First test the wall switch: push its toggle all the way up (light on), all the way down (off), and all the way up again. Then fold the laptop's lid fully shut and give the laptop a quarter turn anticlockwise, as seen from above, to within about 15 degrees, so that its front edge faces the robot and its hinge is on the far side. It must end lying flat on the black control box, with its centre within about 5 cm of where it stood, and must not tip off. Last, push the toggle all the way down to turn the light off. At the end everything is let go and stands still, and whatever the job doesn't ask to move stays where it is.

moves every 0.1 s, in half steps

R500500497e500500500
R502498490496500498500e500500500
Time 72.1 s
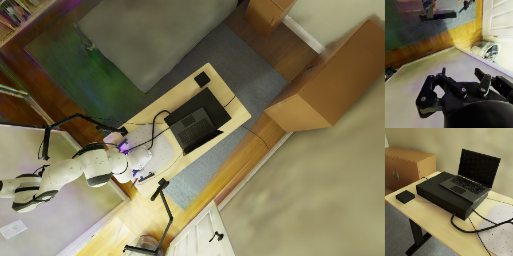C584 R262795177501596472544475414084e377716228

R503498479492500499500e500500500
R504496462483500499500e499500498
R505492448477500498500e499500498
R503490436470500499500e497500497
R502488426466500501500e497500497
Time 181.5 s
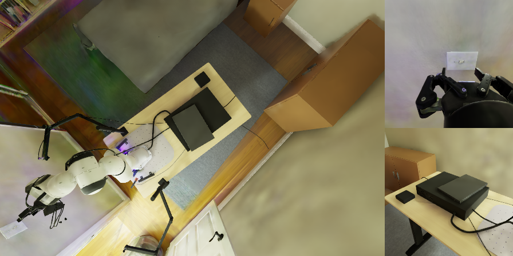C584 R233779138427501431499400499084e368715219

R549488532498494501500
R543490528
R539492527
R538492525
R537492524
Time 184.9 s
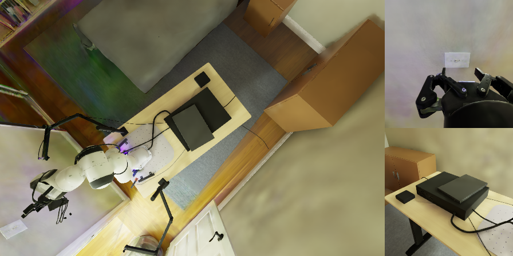C584 R241776144429500429500400500084e378715225

hold
hold
hold
hold
hold
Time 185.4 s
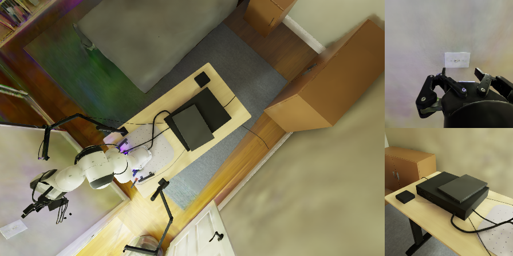C584 R241776144429500429500400500084e378715225

hold
hold
hold
hold
hold
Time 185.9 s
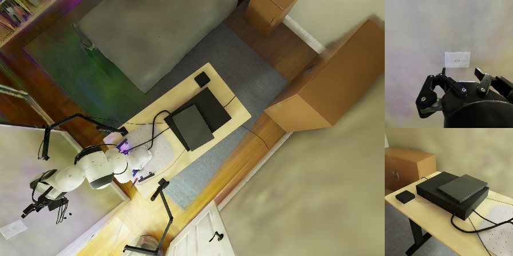C584 R241776144429500429500400500084e378715225

hold
hold
hold
hold
hold
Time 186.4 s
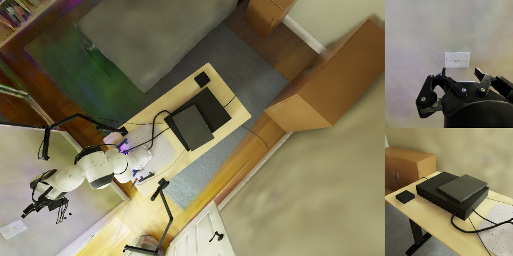C584 R241776144429500429500400500084e378715225

done
